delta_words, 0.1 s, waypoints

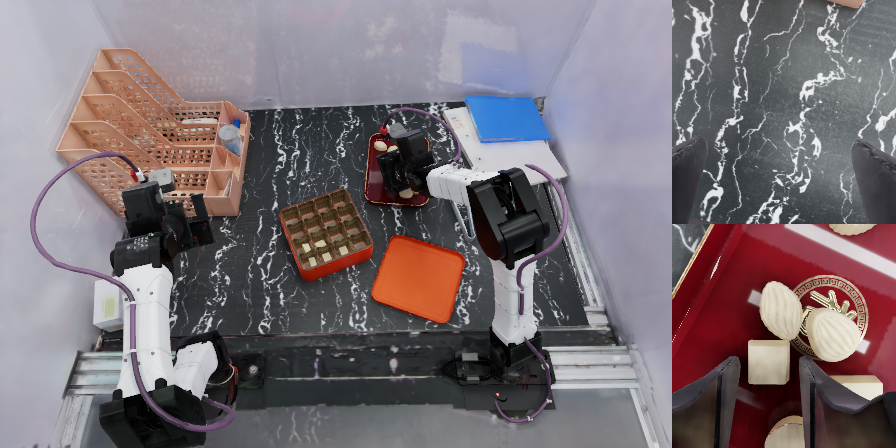R 119 930 679, -30 69 66, 91 0 42, 38. L -347 777 434, -18 71 68, 97 0 25, 92. Camera 954, -3 86 51, 100 3 0

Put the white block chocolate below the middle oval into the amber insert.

R right 1 down 1 near 1 tipaway 0 close 14 L down 1 tipaway 0
